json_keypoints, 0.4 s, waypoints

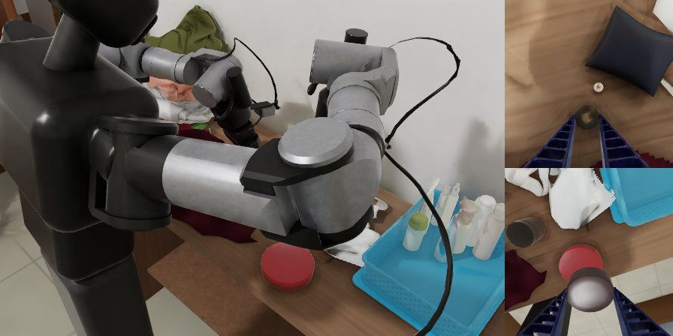R 291 -332 182, 0 1 -100, -27 -96 -1, 53. L 426 25 12, 34 -6 -94, -17 -99 0, 29. Camera -229 -708 790, 52 57 -64, 74 -67 0
{"right": {"points": [291.0, -333.2, 301.6, 300.6, -297.1, 181.8, 280.9, -367.4, 181.4]}, "left": {"points": [385.4, 32.3, 125.2, 421.7, 1.2, 12.4, 429.9, 49.5, 12.4]}}

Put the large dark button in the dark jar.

{"right": {"points": [291.8, -332.0, 301.6, 295.4, -316.4, 181.5, 286.8, -347.7, 181.6]}, "left": {"points": [377.1, 33.3, 200.1, 415.7, 17.1, 87.2, 418.9, 36.8, 87.2]}}
